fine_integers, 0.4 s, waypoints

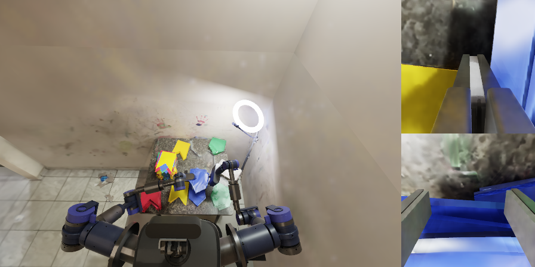R 450 -159 74, 6 29 -96, -98 20 0, 50. L 459 16 76, 33 -15 -93, 2 -99 17, 0. Camera -96 -66 1356, 63 -1 -78, 1 -100 2
44981,-15947,7378,-18317,22433,2692,5049,45885,1556,7648,29380,701,4970,0

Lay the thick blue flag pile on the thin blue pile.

43635,-15625,7500,-18530,22281,2757,5035,44254,1288,7749,29332,974,4965,0
